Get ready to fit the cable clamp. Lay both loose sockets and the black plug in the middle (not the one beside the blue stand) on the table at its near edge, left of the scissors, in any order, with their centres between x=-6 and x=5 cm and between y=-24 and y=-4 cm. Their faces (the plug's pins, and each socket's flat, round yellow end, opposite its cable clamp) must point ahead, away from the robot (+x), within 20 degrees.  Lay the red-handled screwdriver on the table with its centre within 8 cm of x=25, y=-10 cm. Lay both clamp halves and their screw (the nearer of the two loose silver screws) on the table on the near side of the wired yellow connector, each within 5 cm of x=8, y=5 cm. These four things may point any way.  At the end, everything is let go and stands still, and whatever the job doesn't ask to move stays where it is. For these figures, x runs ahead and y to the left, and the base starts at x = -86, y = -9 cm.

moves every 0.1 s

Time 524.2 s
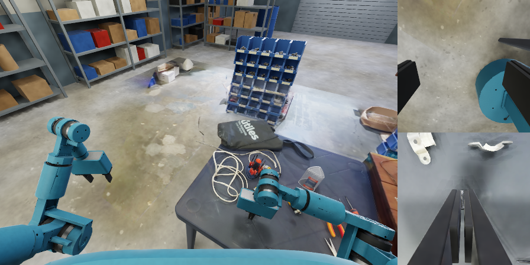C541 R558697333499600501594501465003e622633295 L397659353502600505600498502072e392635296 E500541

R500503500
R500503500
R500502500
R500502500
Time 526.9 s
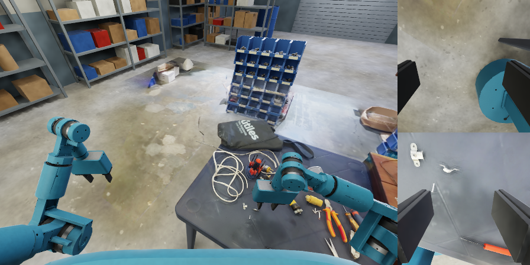C541 R571680336499600501600501494050e635623300 L397659353502600505600498502072e392635296 E500541

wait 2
R505501502500498499500e504496501
R518506506500493499500e518487502
R536511511500488499500e534475501
R553513514500486498500e546466498
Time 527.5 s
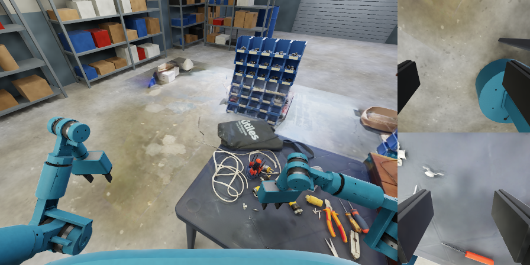C541 R580684338499600500600501509050e644616300 L397659353502600505600498502072e392635296 E500541

R564513514500486498500e550460494
R570512512500488499500e549459488
R567509508500490500500e544462485
R556506505500494500500e534470485
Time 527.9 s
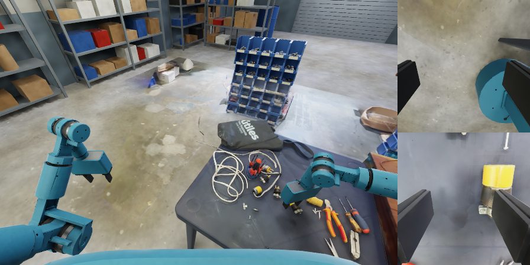C541 R603688343499600500597501526050e662602296 L397659353502600505600498502072e392635296 E500541

R536503503500497500500e520482490
R515501501e508492496
R503500500
hold
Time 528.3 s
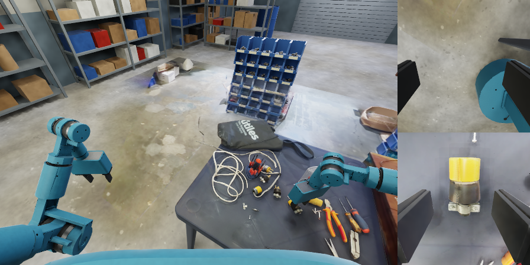C541 R612689343499600500596501529050e666597294 L397659353502600505600498502072e392635296 E500541

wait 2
R501504501
R500507501
R500504501
R500504500e497515493
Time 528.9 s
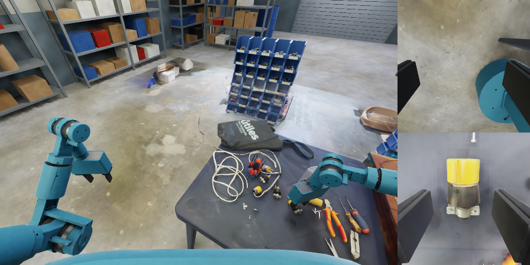C541 R612691344500600500596500528050e666598294 L397659353502600505600498502072e392635296 E500541

R500506500e496518491
R498508498
R500506499
R500505499
